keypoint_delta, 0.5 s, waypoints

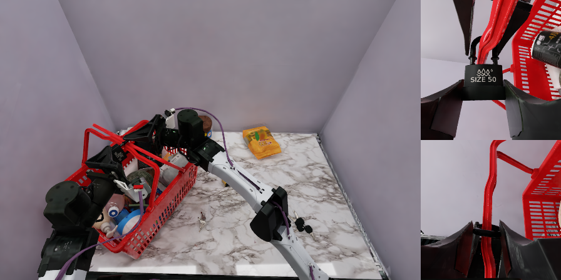R -236 457 437, -99 -4 14, -3 100 4, 41. L -267 462 376, 28 0 96, 18 98 -5, 57. Camera 826, 1 72 70, 100 -1 0

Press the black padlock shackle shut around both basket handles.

R496502496498513499500492496 L502499501494482503499515501
